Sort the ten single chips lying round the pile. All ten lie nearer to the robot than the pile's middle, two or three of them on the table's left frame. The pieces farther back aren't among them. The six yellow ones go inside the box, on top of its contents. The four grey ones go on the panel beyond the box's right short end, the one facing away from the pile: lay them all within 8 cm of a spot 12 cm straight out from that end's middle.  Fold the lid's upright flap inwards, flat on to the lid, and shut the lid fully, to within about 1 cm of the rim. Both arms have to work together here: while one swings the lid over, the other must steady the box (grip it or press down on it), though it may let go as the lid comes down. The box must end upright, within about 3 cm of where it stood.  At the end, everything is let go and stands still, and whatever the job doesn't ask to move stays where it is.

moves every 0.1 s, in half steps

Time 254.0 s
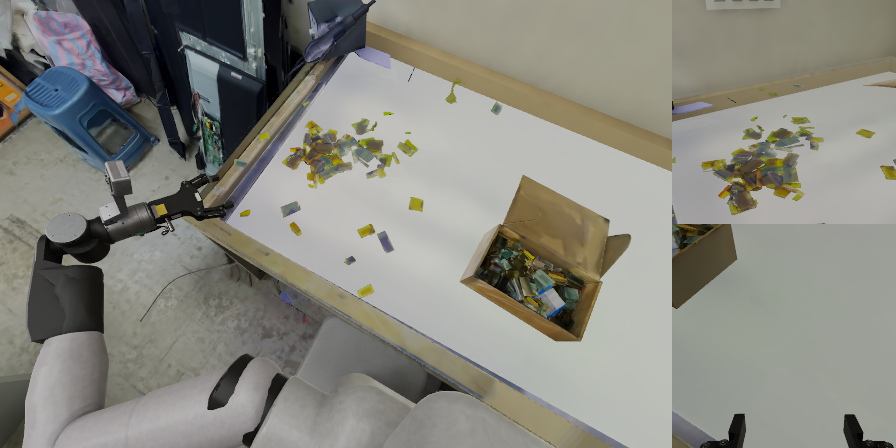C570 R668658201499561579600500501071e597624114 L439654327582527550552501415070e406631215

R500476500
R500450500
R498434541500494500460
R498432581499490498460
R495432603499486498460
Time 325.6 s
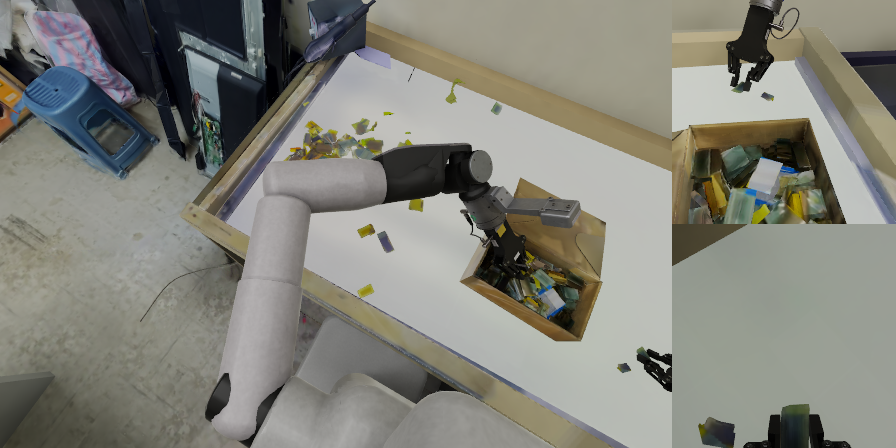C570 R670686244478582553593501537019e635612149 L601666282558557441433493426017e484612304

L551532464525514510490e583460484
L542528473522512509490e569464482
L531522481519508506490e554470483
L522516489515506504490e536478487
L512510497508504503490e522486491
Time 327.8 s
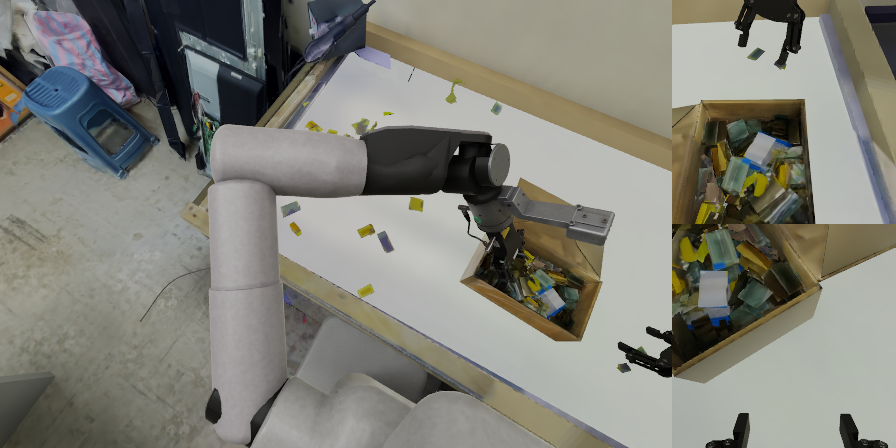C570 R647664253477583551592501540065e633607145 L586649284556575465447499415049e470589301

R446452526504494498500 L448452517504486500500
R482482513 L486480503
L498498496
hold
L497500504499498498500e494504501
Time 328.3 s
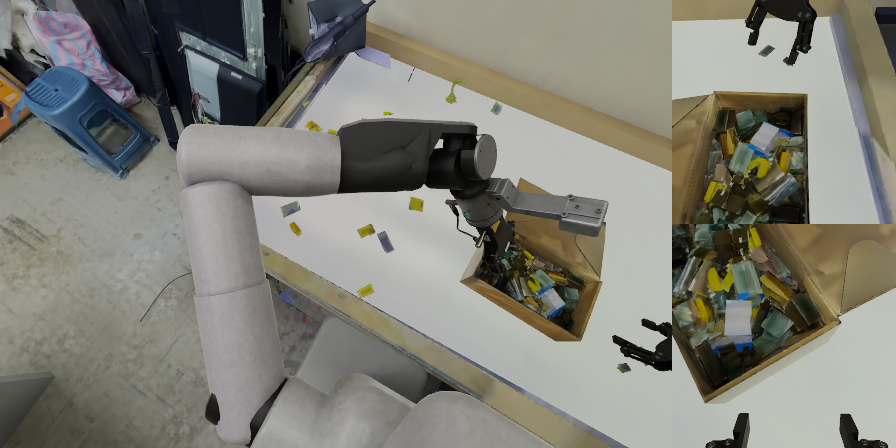C570 R643660255476582552591500542065e633608145 L582645286558575468451501413049e462588300

L488500517496496497500e480512501
L475500535496492495500e462524501
L460504555495486494500e444536499
L443510570492482493500e427546491
L427518583491478491500e413552482
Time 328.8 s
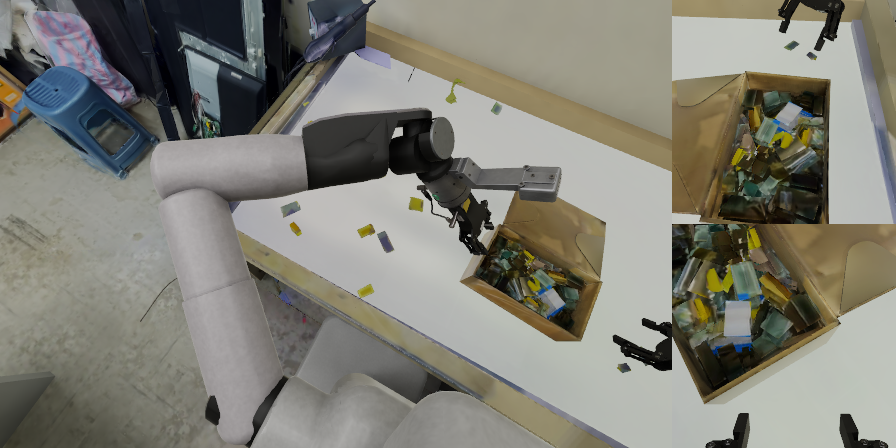C570 R643659255476582552591500542065e633608145 L572646298565570472460500408049e449595298

L406526590492474493500e404556471
L386536594493472495500e397558457
L368544594494468496500e393554441
L347554588496466500500e394548425
L330562576498464505500e399538412
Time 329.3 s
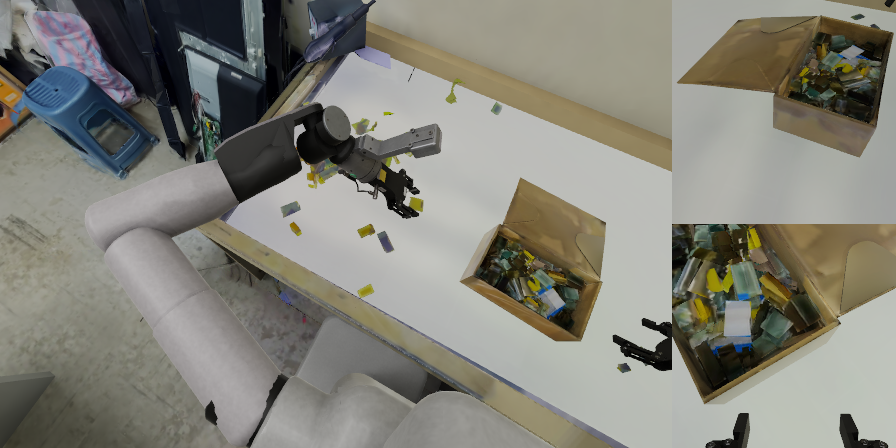C570 R643659255476582552591500542065e633608145 L539657322572568488486497401049e424607284

L317564563498464510500e408526398
L308562545497464512500e418514391
L305560529499464516500e431502387
L307554510499468521500e445492387
L317544494499472521500e459482393
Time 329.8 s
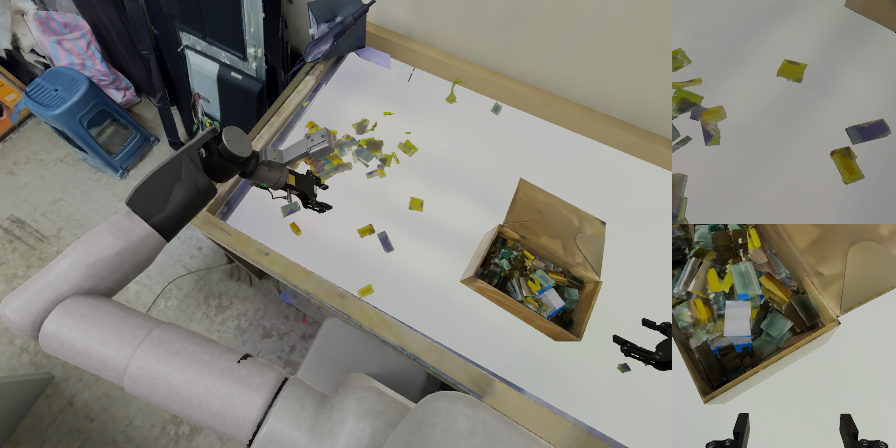C570 R643659255476582552591500542065e633608145 L490672331562578508516497401049e406610258

L333532486499474521500e469476401
L353524478499478521500e480474414
L382516478500482518500e488476430
L414510480500488513500e495480449
L450504484499494507500e497488470
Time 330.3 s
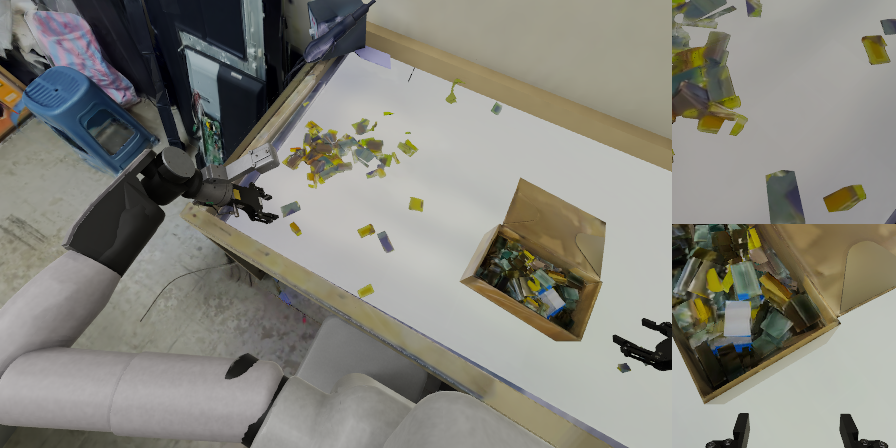C570 R643659255476582552591500542065e633608145 L460677326548586516532500405049e402604240

L481500494e499496489
L496500500
hold
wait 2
R496500506e502504504
R483502524504500505500e505512511
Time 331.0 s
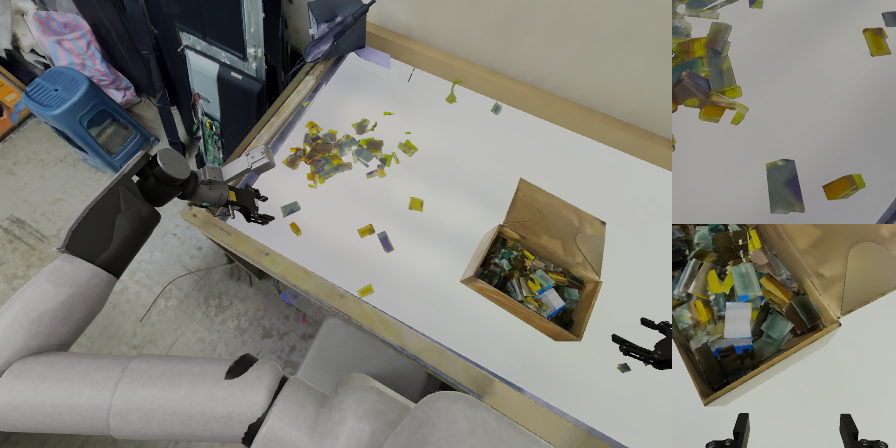C570 R642660257476581553591500542065e633609146 L458677326547587516532500405049e402604238

R466500548512498510500e512522521
R446500571516494514500e516530532
R429496592521494516500e521538548
R411490608523494520500e523542560
R386488614521492525500e524544575
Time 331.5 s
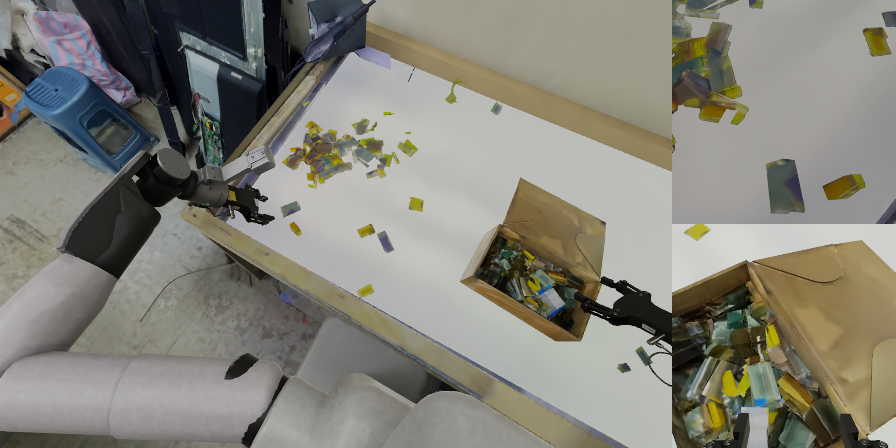C570 R628659276465569564590505544065e637616155 L458677326547587516532500405049e402604238

R366480621519490526500e522540590
R350474620517488525500e518534605
R334468615514488524500e512524615
R323470602508488521500e503514623
R312476585503488514500e494500630
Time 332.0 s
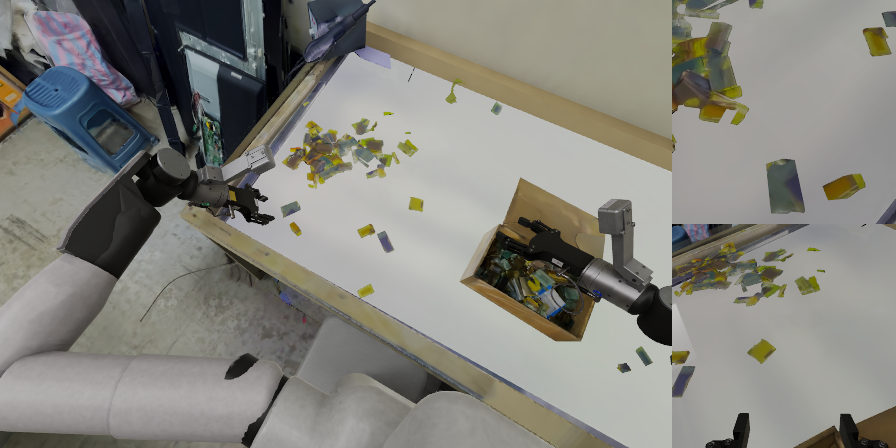C570 R590653306446549568583519552065e641624181 L458677326547587516532500405049e402604238

R307484566498488510500e485486632
R307500543493486504500e473474631
R317516523487486495500e462462628
R334532506485488487500e453452619
R358544492486492480500e445444607
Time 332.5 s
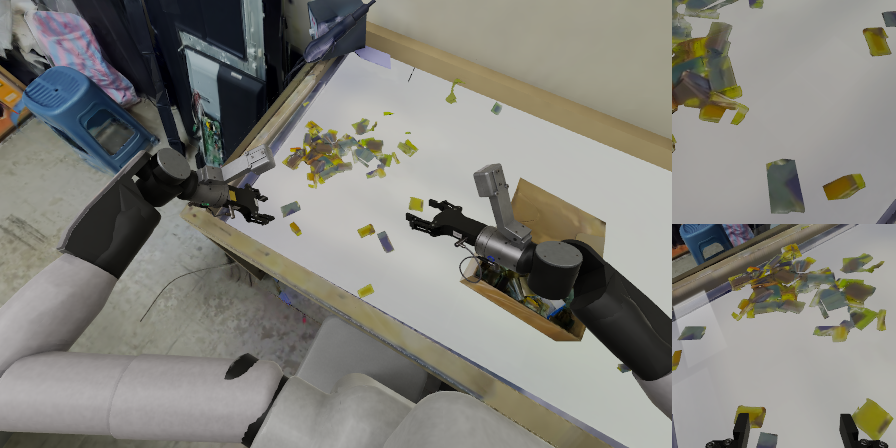C570 R541657316441556558579525555065e632616216 L458677326547587516532500405049e402604238

R382558478485494474500e439440594
R409564469485494469500e436440583
R435566467488496466500e436444569
R461562470492500466500e438448555
R481554474494500470500e445454542
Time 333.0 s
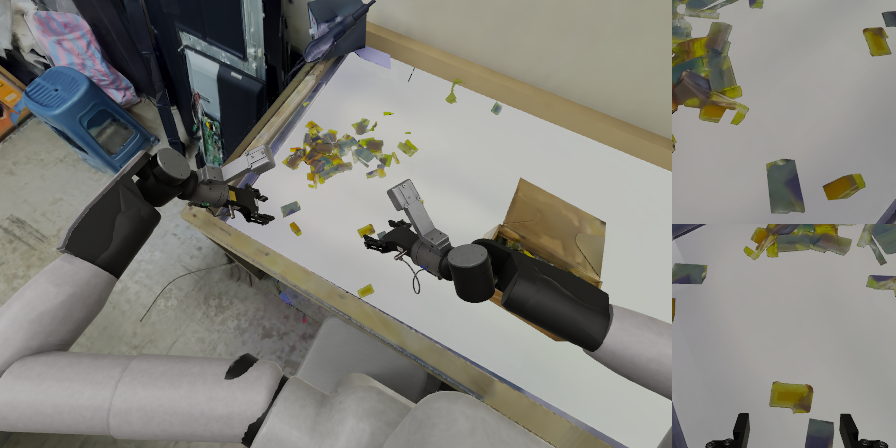C570 R524673309459576550584510554065e617603234 L458677326547587516532500405049e402604238

R493544477496500473500e453462532
R499532485497500479500e464472522
R500518491498500487500e478484513
R501506497e491494504
hold
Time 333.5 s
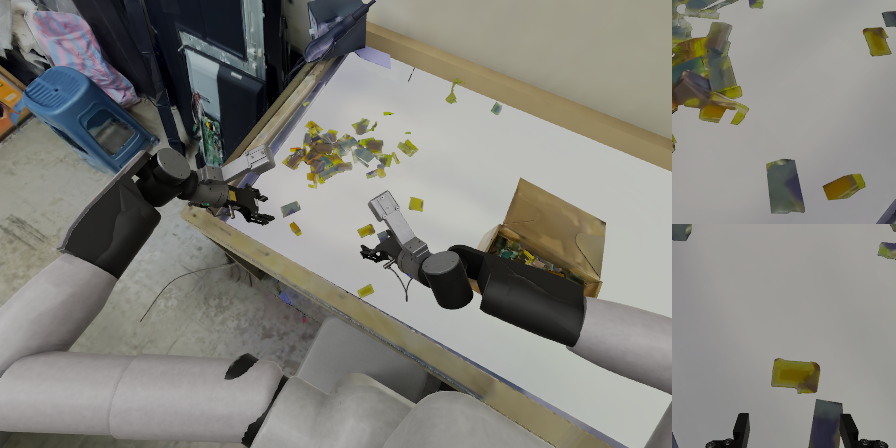C570 R523679306470582549585500553065e610597238 L458677326547587516532500405049e402604239

hold
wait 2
R496502506 L511504504500496500500
R493506512 L521508507
R490508516 L529512506500496500500
R494506510 L521508503
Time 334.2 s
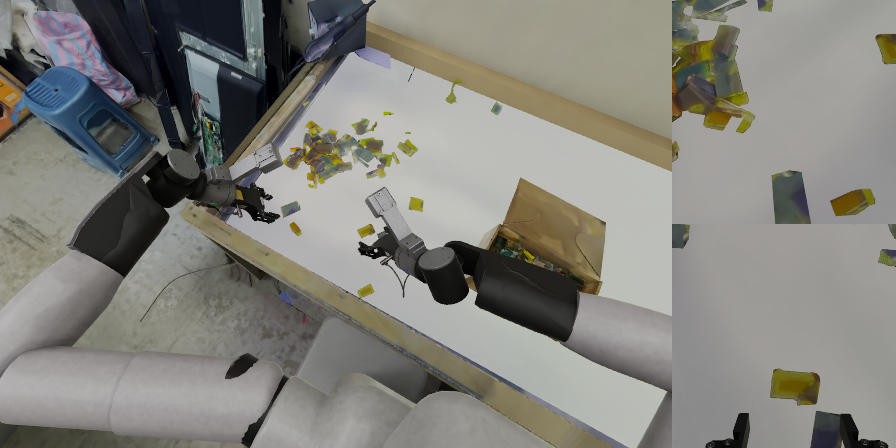C570 R522680308470582549585500553065e608598240 L462679327546587518535501406049e402605240

R494506510500498500500 L521508501498498501500
R493508512 L522508505500494500500
R492508511 L527510505
R493508508e496522506 L520508504499498498500
R494506510e498524505 L520506504497496499500
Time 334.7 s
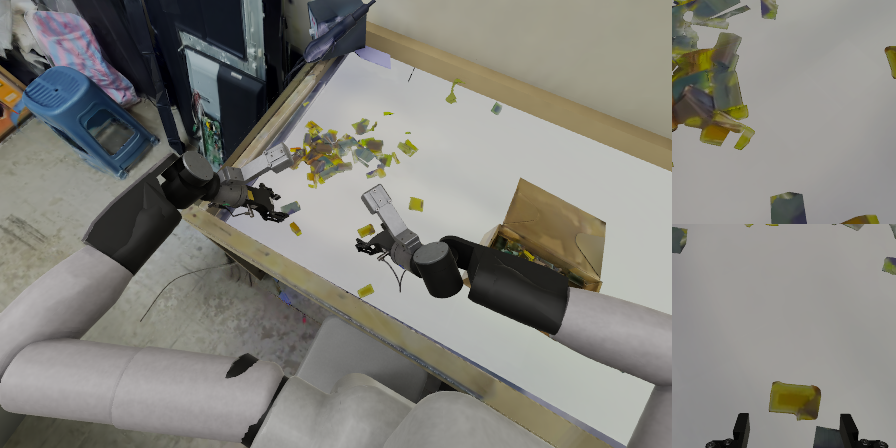C570 R521681311470582549584499554065e607600241 L466681329546587520539501408049e402606243

R491504509 L518506505
R492504511 L519506502500498500500
R493504508498498501500 L516506501
R495504507 L516506501500498500500
R495502509 L512506503
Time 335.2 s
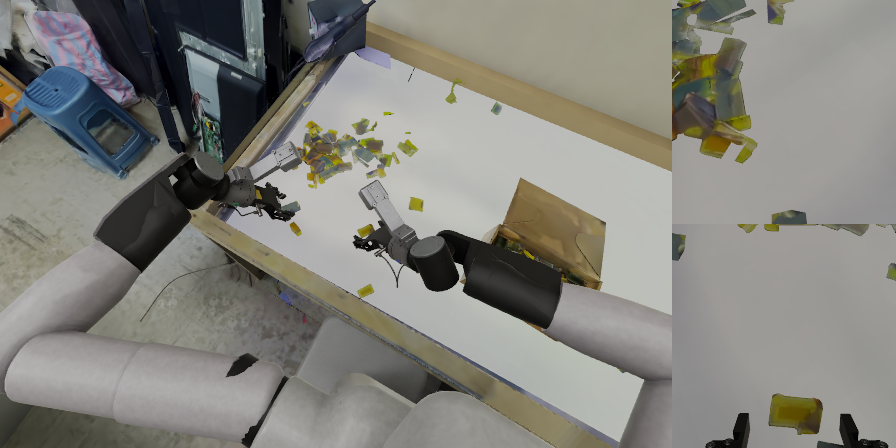C570 R519682313469582548584500554065e605602242 L469682330545587521541501409049e403606246

R495506504e501522502 L509508500
R496508502e503526501 L506508499
R496510502 L506508499
R500508504 L504508500
R498510505 L504510500
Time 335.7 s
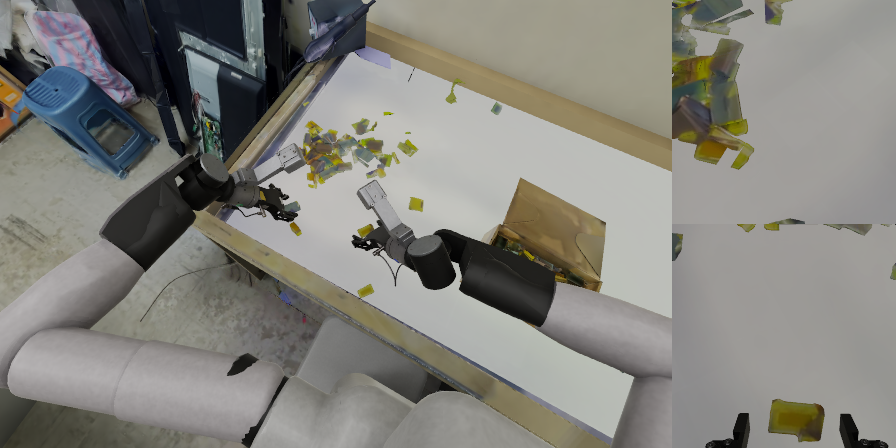C570 R519684314469582548584500554065e605605243 L471684330545587521541501409049e403607247

R497510504 L503510501
R499512503 L504510500
R498510501e503522501 L502508499
R498510501e503524501 L502508499
R496510502 L502510499
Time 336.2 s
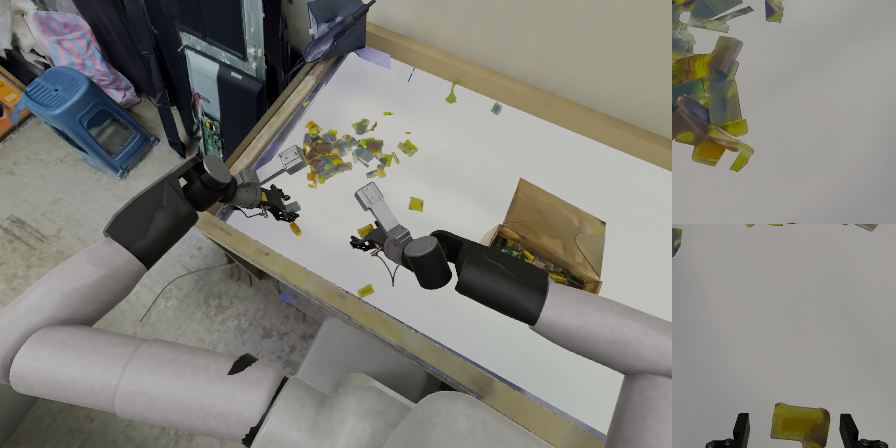C570 R518686314469582548584500554065e605609243 L472686331545587521541501409049e403607248

R500508504 L502510499
R501506502 L502508499
R499506498 L499508498
R499504498500500500460 L498508496498498501460
R501504497500500500460e504518498 L498508496498498501460
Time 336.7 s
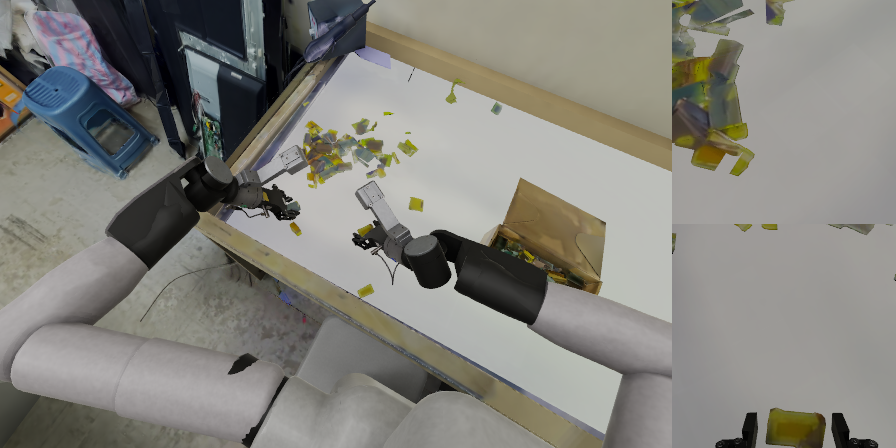C570 R518686315469581549584500554048e605609243 L472686331545586522541501409033e403607249

R500506496498498501460e505520497 L496506495498498501463
R500506496498500501460 L497506495498500501472
R500506496497500499460 L498506496498500501472
R500506496497500499460 L498506496498500501472
R500506496 L498506496
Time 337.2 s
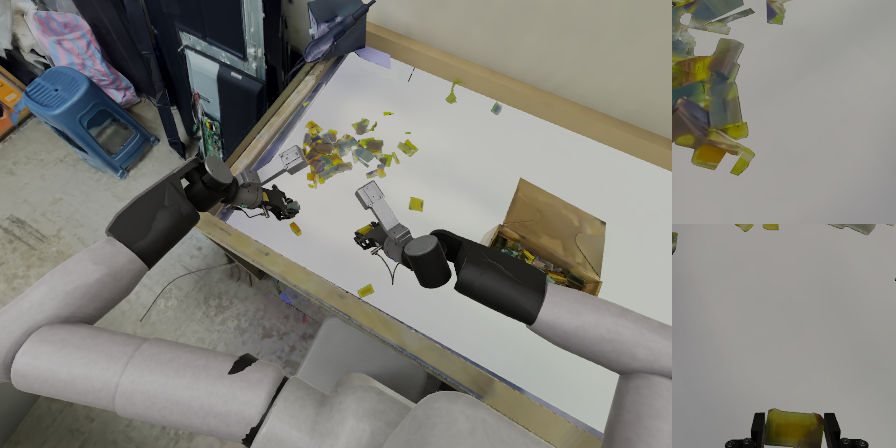C570 R518686315469581549584500554042e606611243 L472687331545586522541501409029e403607249

R500506496 L498506496
R500506496 L498506496
R500506496 L498506496
R500506496 L498506496
R500506496 L498506496
R500480496 L498480496
R500456496 L498456496
R538432490503502501490 L535434481502510499490
R579426484504504500490 L571428463502524499490
R563454492 L554454474502518499490
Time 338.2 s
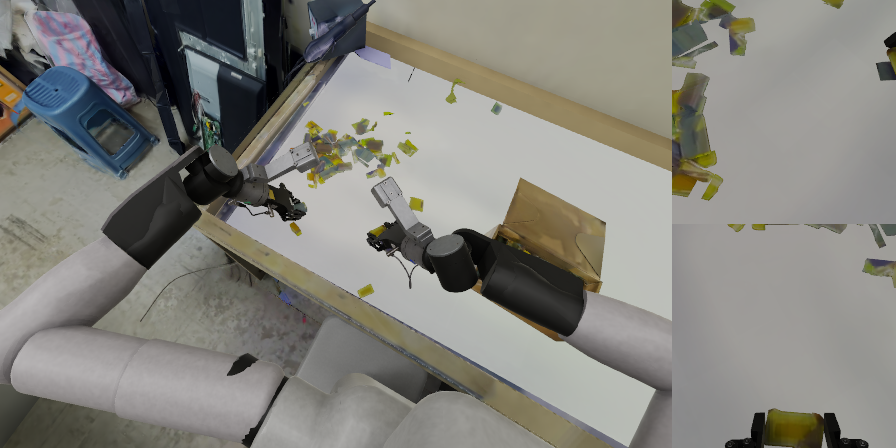C570 R526676312469582548585501553042e612605238 L479676326546587516533500405029e403607248

R522480500 L520482495504506498490
R500494500
R501496502
R502496504
R502494504
R502496504
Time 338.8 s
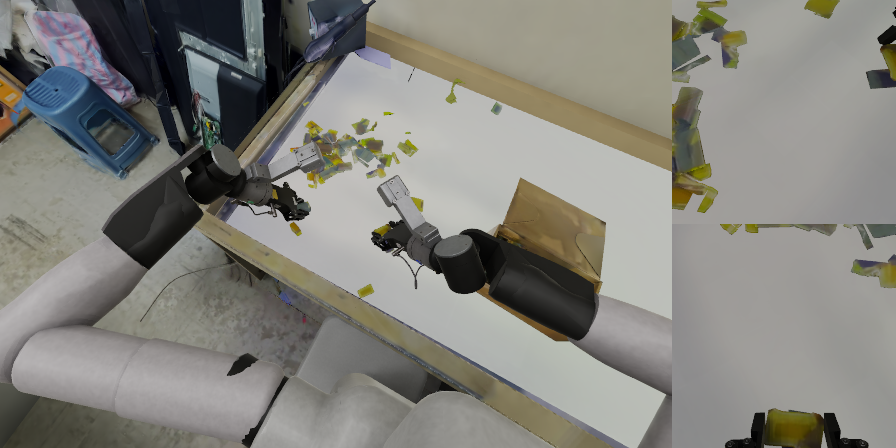C570 R527674311469582548585501553042e614604237 L481675325547587516531501405028e403607248

hold
hold
R512498503e505496496
R542492508503502496490e520486481
R582482513504502494490e538474464
R619472511505500493490e555462440
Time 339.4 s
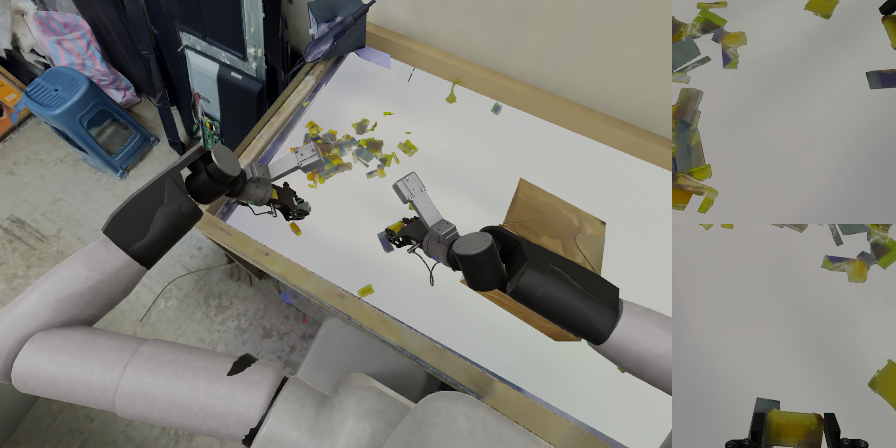C570 R538672313471582550585497553042e619601231 L481674325547587516531501405028e403607248

R650462507505502493490e565454419
R669456491505504491490e567452400
R679450475503506492490e565456383
R676448454500508496490e557466370
R665448437500510500490e547476364
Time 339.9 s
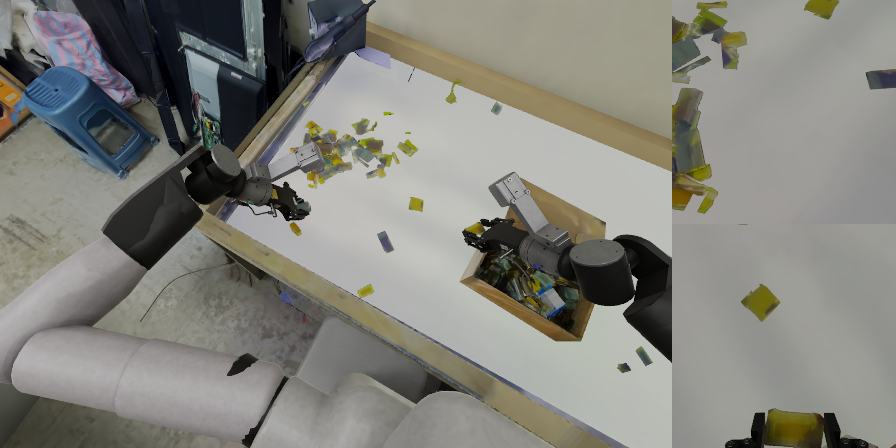C570 R580661306477582552586492551042e634592205 L481674325547587516531501405028e403607248

R644452425497510504490e536490364
R621460419496510506490e525502374
R593468421497508508490e514512388
R566476430498506510490e508518407
R543484448500504509490e502516432
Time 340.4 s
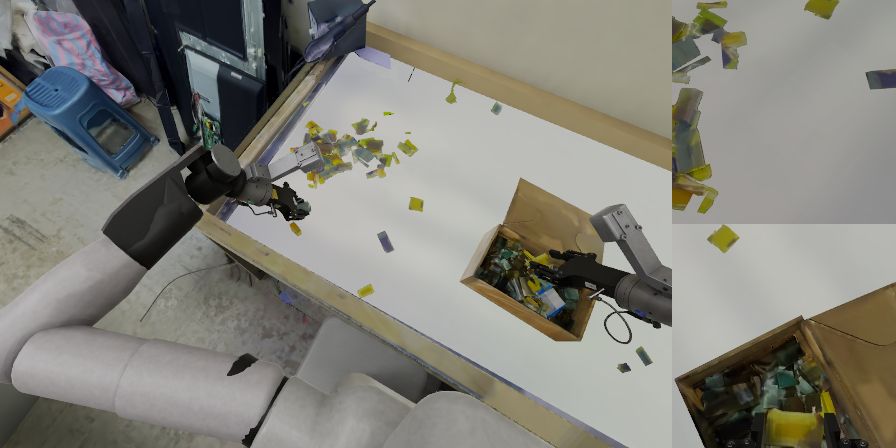C570 R604653288475582551589499546042e639593177 L481674325547587516531501405028e403607248

R524492468e500512460
R507496488e499504485
hold
hold
R496502497
R496502497
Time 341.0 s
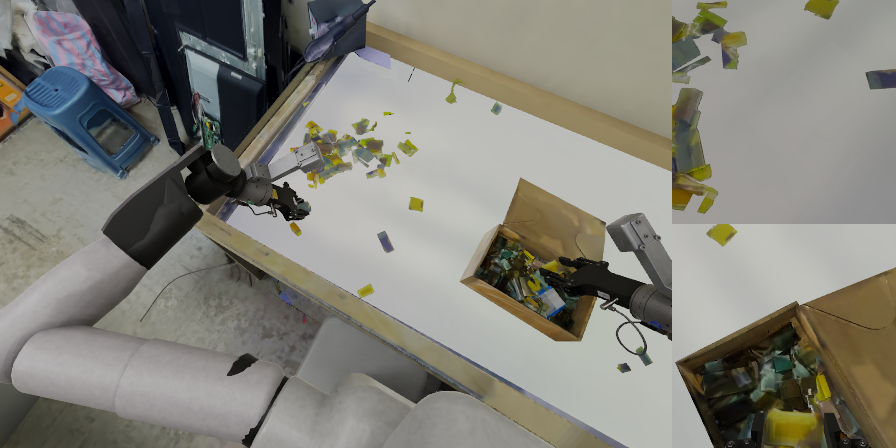C570 R607652285474582551589499546042e640594172 L481674325547587516531501405028e403607248

hold
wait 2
R513510500501502502490e501506497
R545534500e503522488
R584566490503504501490e506538475
R599592469e502546463
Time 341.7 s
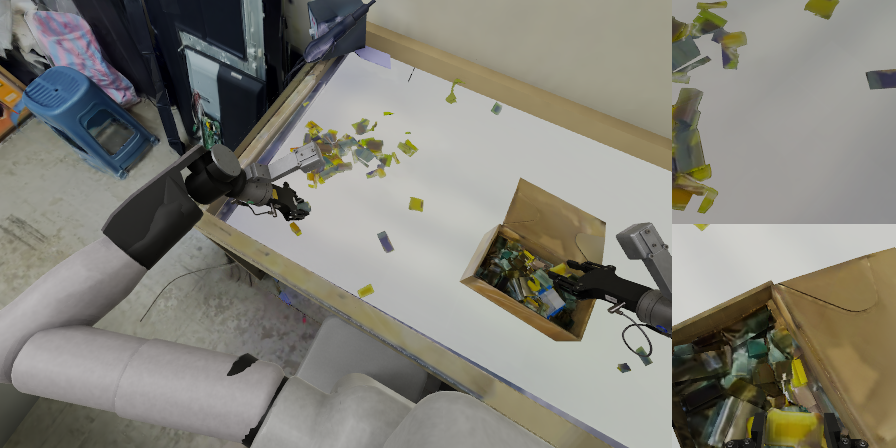C570 R617660284474580554589498546042e640598169 L481674325547587516531501405028e403607248

R593600452494502501490e500542464
R562576458492500502490e500528478
R526534481e499512489
R508508494
hold
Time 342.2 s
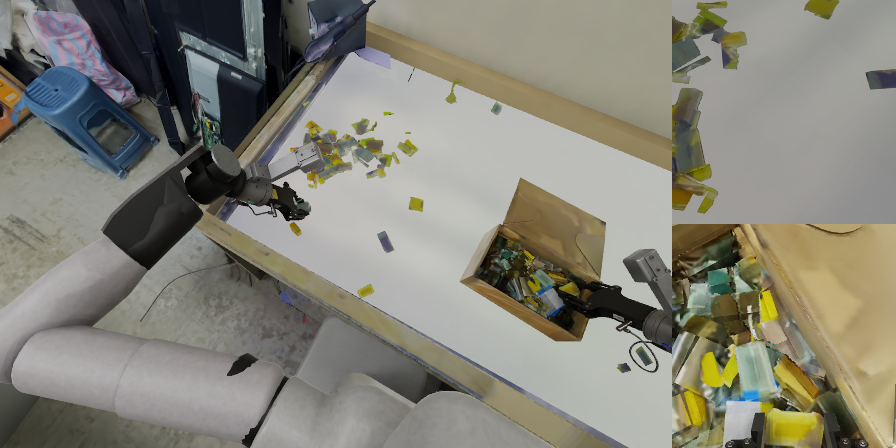C570 R627672278473582551589501546042e640603165 L481674325547587516531501405028e403607249

hold
hold
L518504496500508500490e503502512
L562518481500532500490e511506546
L609534455500558500490e525512583
L634546428498576501490e539518603
